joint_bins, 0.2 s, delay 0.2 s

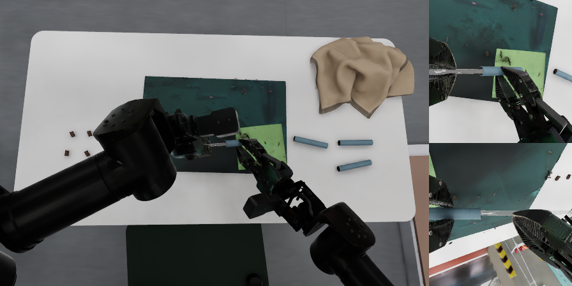R joints 9 -36 28 -93 31 -1 4, 429 -162 83, 76 44 -48, 63 -29 72, 17. L joints -57 16 -78 -87 15 62 -42, 428 -64 133, 2 -35 -94, -100 -6 0, 6. Camera 308 -34 850, 17 -7 -98, -10 -99 5

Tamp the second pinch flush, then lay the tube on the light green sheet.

128 128 128 128 128 127 128 28 127 136 129 118 129 130 127 0
